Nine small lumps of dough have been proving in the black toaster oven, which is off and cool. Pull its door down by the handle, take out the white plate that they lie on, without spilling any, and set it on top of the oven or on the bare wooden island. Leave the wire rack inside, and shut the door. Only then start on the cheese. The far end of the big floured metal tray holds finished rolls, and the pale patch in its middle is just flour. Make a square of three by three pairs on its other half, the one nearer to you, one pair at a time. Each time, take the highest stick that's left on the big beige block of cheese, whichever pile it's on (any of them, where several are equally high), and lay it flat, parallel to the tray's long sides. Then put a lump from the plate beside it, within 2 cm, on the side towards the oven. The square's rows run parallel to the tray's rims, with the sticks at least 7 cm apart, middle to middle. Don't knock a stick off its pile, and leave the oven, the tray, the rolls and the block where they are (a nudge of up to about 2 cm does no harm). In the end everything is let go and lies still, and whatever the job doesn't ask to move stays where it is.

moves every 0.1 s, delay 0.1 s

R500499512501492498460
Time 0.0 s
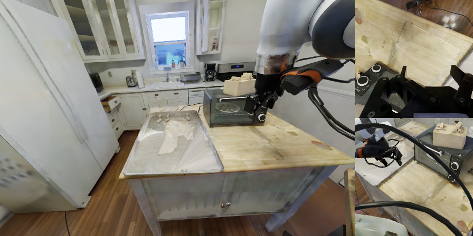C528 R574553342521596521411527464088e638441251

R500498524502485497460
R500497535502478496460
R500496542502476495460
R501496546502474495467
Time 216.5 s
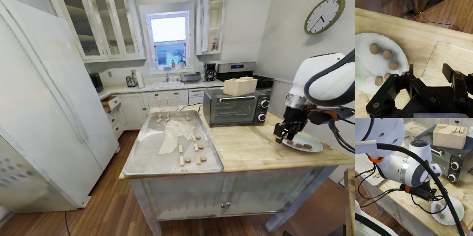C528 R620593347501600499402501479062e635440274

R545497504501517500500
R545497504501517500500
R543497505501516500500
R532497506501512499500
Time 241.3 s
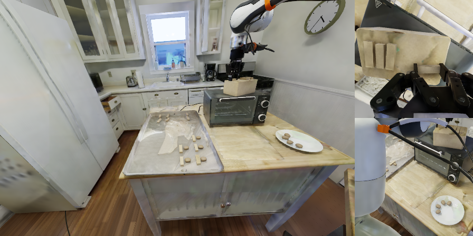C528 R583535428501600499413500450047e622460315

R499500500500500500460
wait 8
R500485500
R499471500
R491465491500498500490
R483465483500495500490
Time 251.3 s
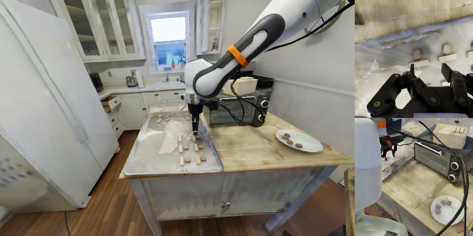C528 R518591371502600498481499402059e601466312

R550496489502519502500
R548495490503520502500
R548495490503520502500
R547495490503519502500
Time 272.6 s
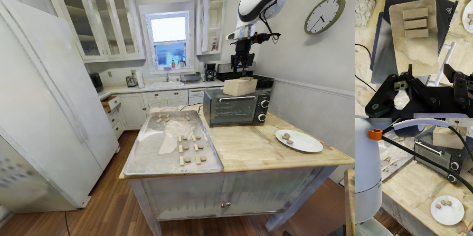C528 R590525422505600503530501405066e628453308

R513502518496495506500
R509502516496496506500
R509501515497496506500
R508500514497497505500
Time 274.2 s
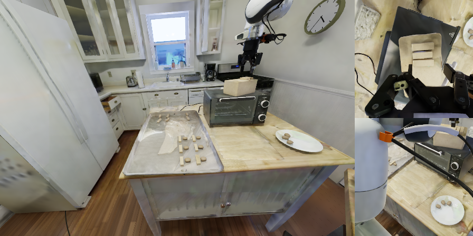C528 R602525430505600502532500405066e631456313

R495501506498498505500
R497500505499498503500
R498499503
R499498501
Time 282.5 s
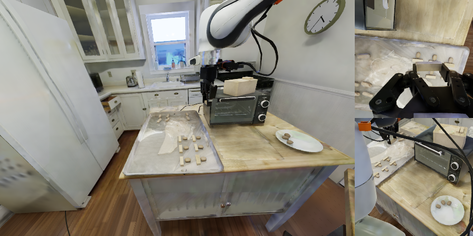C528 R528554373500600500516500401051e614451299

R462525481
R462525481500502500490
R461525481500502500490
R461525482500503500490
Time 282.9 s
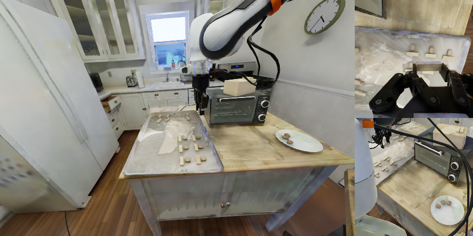C528 R519560366500600500513500401051e611453300

R460525482
R458525482500503500490
R458524484
R456525484500503500490
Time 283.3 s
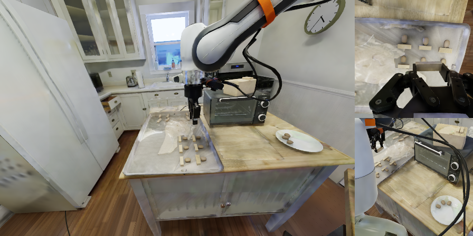C528 R509568357501600500510500401051e605457301

R456525484
R456526484500503500490
R456526484
R456527484501503500490
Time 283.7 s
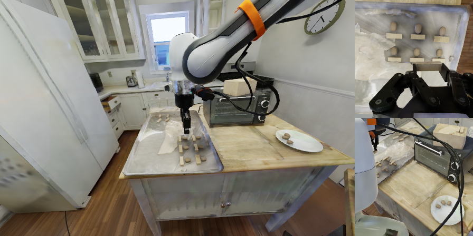C528 R500574350500600499508499400051e600461303

R457527486501503500490
R457528486501503500490
R457528486501503500490
R457528486501503499490
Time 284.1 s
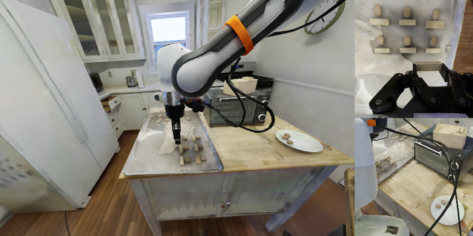C528 R489581341500600499505499400051e592467304

R459533488501503499490
R462537489
R466539492
R473531498
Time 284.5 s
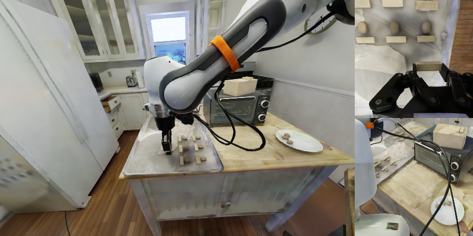C528 R481588335500600499503499400051e586473304

R479530503
R484527507
R488526508
R489524507
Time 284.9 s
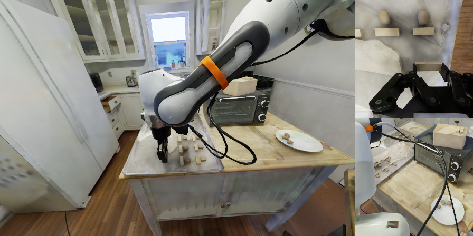C528 R477597333500600498503498400051e581479305

R490522506
R490519506
R491517506
R491516506
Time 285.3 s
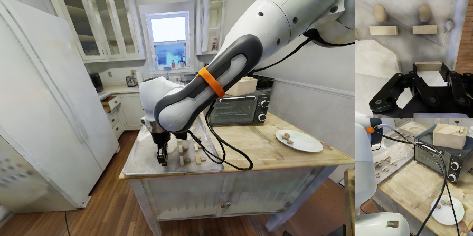C528 R476601333500600498503498400051e580482305

R491516506
R492516506
R492513507
R493511507
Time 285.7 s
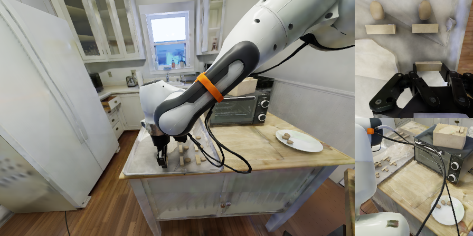C528 R476603332500600498503498400051e579483305

R493508507
R493507507
R493507507
R494507506
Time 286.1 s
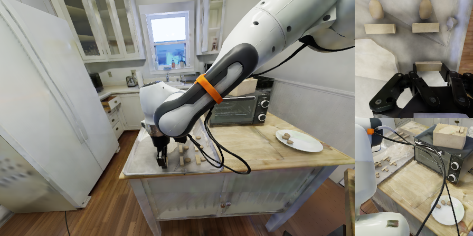C528 R475604333500600499503499400051e578484306

R495507505
R496505503
R498503502
hold
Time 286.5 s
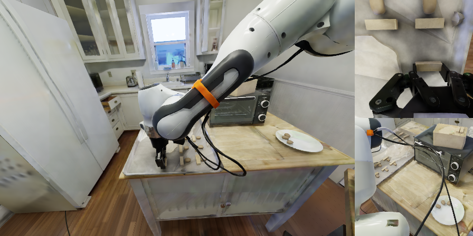C528 R474606334500600500503500400051e577486305

R502498501
R503497500
R503498499
R503498499
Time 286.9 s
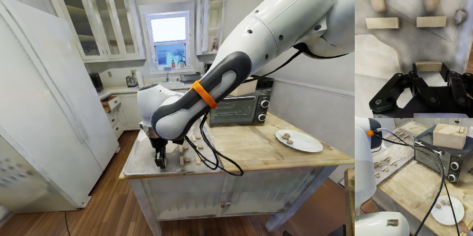C528 R474606335501600500503500400051e576487305

R502499498
R502499498
R502498499
R502498499
R502498499
R502498499500500500514
R502498499500500500512
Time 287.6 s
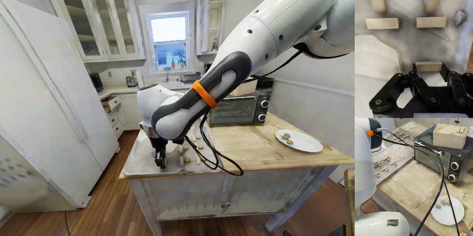C528 R474606335501600500503500400051e576487305

R502499499500500500512
R502499499500500500507
R502499498
R502500499
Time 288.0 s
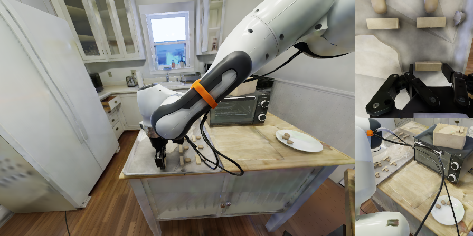C528 R474606334501600500503500400063e577487305

hold
hold
hold
hold
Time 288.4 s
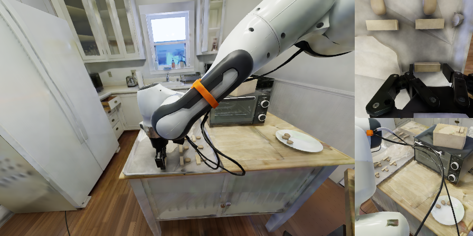C528 R474605334501600500503500400063e577485305

hold
R502479501
R504457502
R517452502
R531454501
R540466500
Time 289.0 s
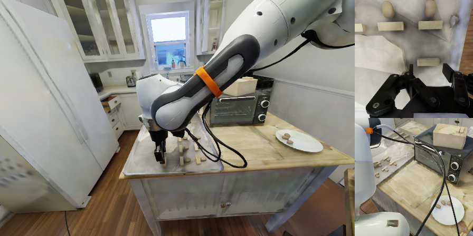C528 R476594336500600502502502400063e581480304

R548481499497499499500
R551491498497499500500
R550497498496498501500
R550499498497498502500
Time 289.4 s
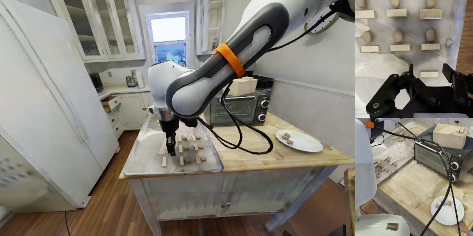C528 R490590339503600503501503400063e589469304

R549498498497498502500
R547497498497498503500
R546495498497498503500
R545494499498498503500
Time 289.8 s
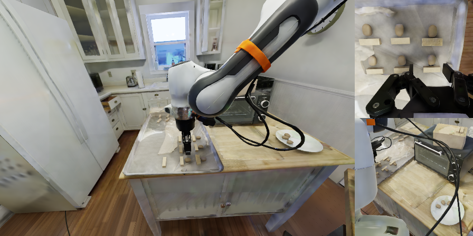C528 R504591340503600502501502400063e596463303

R544494499498498503500
R543494499498497503500
R542494500498497504500
R541493501498497504500
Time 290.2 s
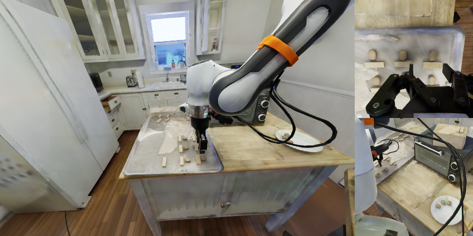C528 R521592341504600501502501400063e605456300

R541493502499498504500
R541493502499498504500
R539493502499498504500
R539493503499498504500
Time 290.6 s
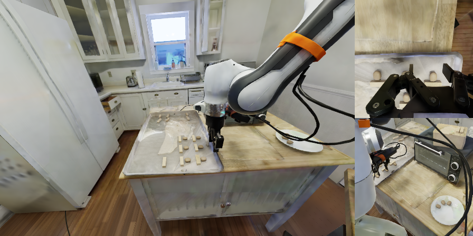C528 R537592343504600500502500400063e612451296

R538492504500497504500
R537492505500497504500
R537492506500497504500
R537493506500498504500
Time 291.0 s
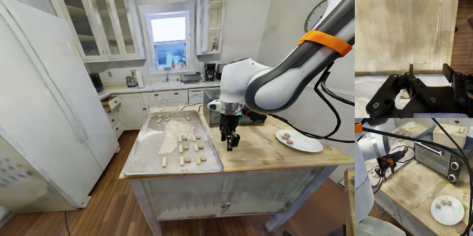C528 R551592344504600499503499400063e618447292

R536493507501498504500
R536493508501497504500
R537493510501497503500
R537493511501497503500
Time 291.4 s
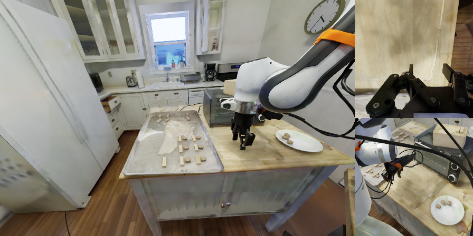C528 R566593345504600499503498400063e622445287

R537493512501498504500
R537493512502498504500
R536493513502497504500
R537494513502497504500
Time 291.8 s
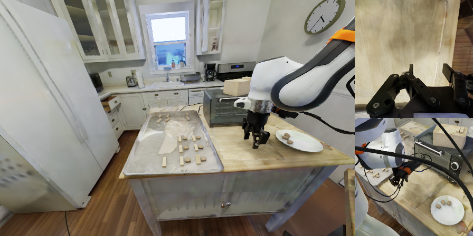C528 R580593346504600498503498400063e626443283

R537494514502497504500
R537494515502497503500
R537494516502497503500
R537494516502497503500
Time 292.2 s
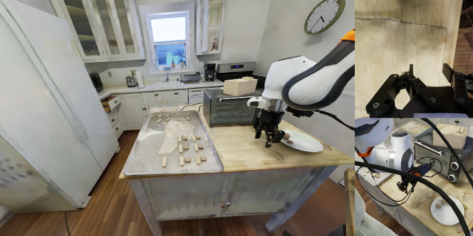C528 R595594347503600498503498400063e629442280

R536494516503497503500
R537495517503497503500
R538495517503497503500
R539495518503497503500
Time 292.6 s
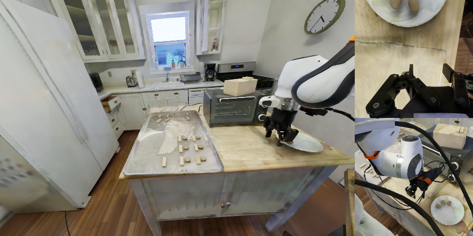C528 R608594349503600498504498400063e632441278

R540495519503497503500
R540495519503497503500
R538495519503497503500
R526495518503497502500
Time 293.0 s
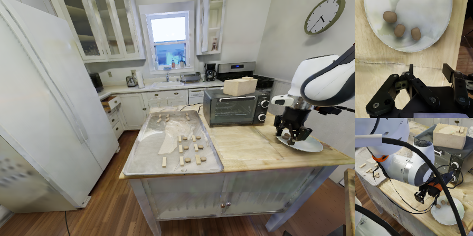C528 R622595350502600498504498400063e634441278

R522495518503497502500
R518495518503497502500
R517495518503497502500
R516495517503497502500
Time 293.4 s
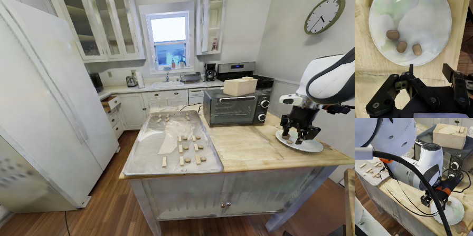C528 R629595351502600498504498400063e636441278

R514496517503498501500
R511496517503498501500
R510496517503497501500
R510496517503497501500
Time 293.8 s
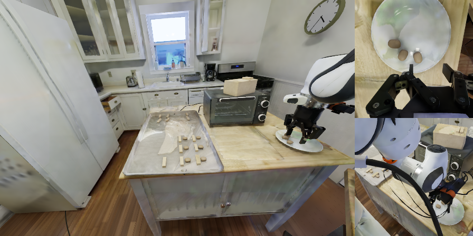C528 R633595351501600498504498400063e637441278

R510496517503497501500
R510497517503497501500
R507497517502497501500
R504497516502497501500
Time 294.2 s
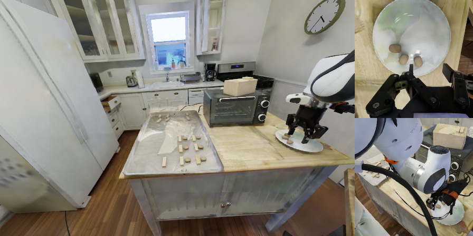C528 R636595352501600498504498400063e637441278

R502497516502497501500
R501497516502497501500
R501497516502497501500
R501497516502497501500
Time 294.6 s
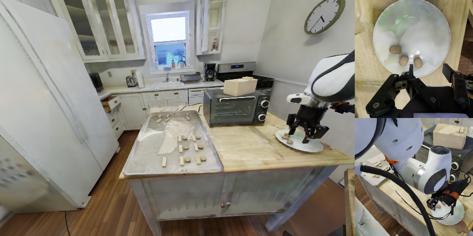C528 R636595352501600498505498400063e637441278

R501497515502498501500
R500498513
R499500508
R498502504
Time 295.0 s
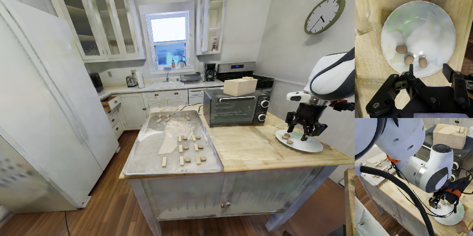C528 R637593356501600500507500400063e637441279

R499503501
R499502499
hold
hold
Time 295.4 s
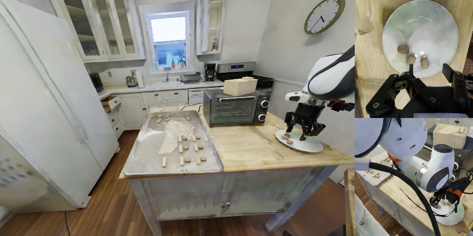C528 R637594356500600500506500400063e638441280

hold
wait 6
R499502499500495500467
R498505498500491500467
R498508498500487500469
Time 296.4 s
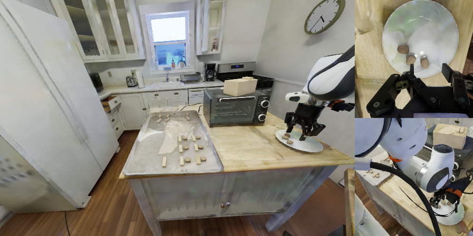C528 R637594356500600500510500400050e638441280

R498511496500485500479
R498516496500489500489
R498519497500493500500
R498519497499496500500
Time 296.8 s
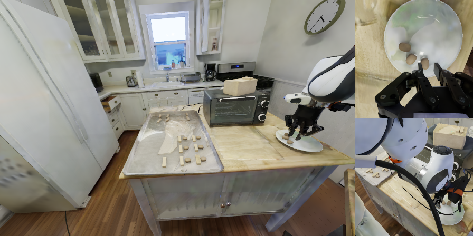C528 R636596356500600501520501402029e638442282

R499518498
R499517498
R499515499
R500515500
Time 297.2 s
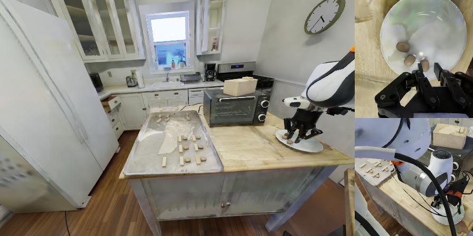C528 R636600355500600500521500402030e638443286

R500513501
R500510501
R500508501
R501505502
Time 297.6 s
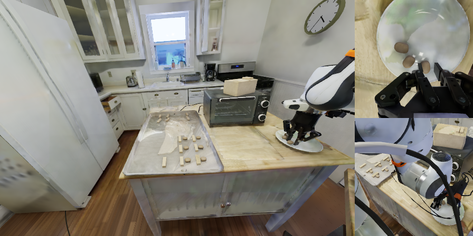C528 R636602355499600500521500402030e638444289

R501504502
R501504502
R501504502
R501504501
R501503501
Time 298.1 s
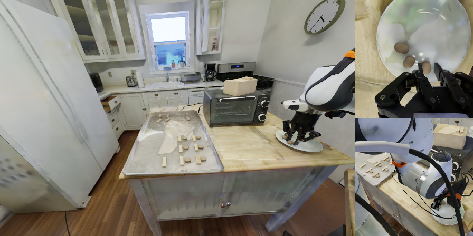C528 R636603355500600500523500403030e638444290

R500502501
hold
hold
hold
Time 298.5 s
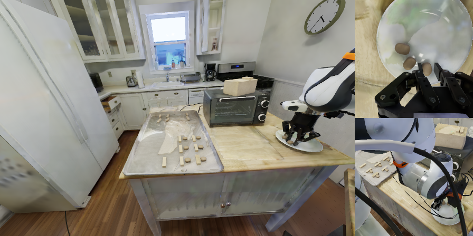C528 R636604355500600499524499403030e638444291

hold
hold
hold
R500499499501501500470
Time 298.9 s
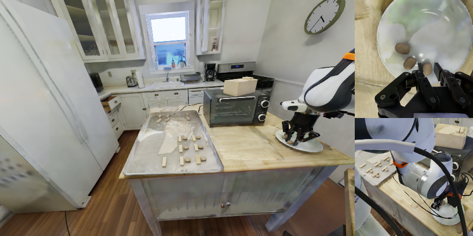C528 R636604355500600499523500403030e638444291

R500499499501501500470
R500499499500500500472
R500500498500500500482
R500500498500500500485
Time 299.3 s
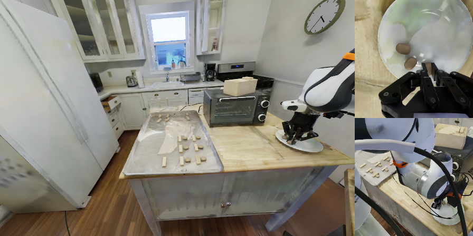C528 R636603356500600500522500402015e638444291

R500500498500500500485
R500500498500500500485
R500500498
R500500498
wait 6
R499477499
R497455499
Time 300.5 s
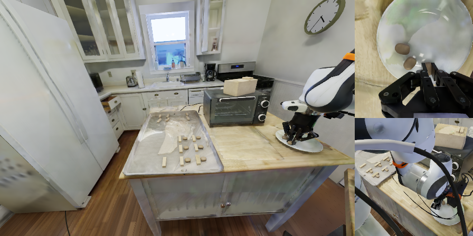C528 R636603355500600500522500402015e638444288

R483451497
R468454496
R459465493500502501490
R452479490
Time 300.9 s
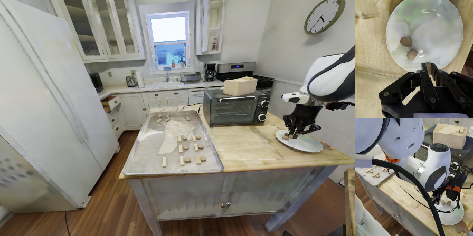C528 R631592355501600501523501403015e636441278

R450488490499503501490
R449494491499503501490
R448496492499504501490
R448497493498504502490
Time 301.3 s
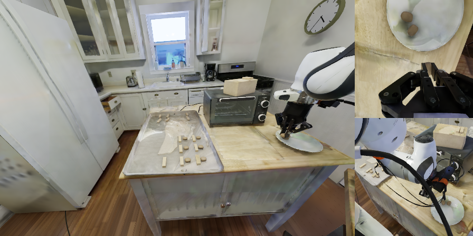C528 R618589353502600501522501402015e634440273

R448497494498504502490
R447496496498503502490
R446496497498503502490
R445497497498504502490
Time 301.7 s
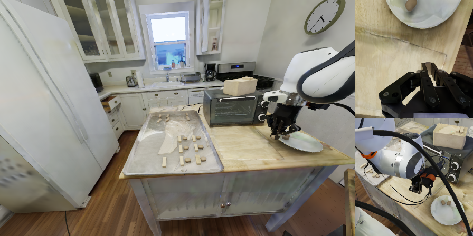C528 R603588350502600503519502402015e632440272

R443499497497504502490
R442500497497504502490
R442501497496503501490
R442502497496503501490
